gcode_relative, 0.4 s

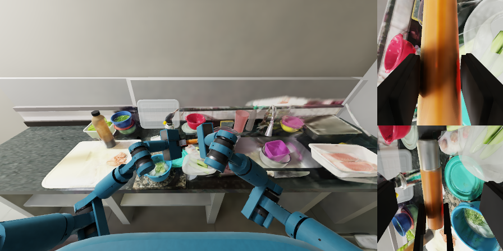R 533 -61 318, 69 17 -71, -70 -12 -71, 62. L 576 12 274, 64 -56 -52, -70 -17 -69, 28. Base. Camera 57 3 763, 81 -2 -58, -1 -100 1

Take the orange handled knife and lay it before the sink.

T1 G91 G1 X0.0 Y0.0 Z0.0 A0.0 B0.0 C0.0 S61.4
T2 G91 G1 X-9.2 Y-13.0 Z0.8 A1.7 B-0.8 C-3.0 S0.0
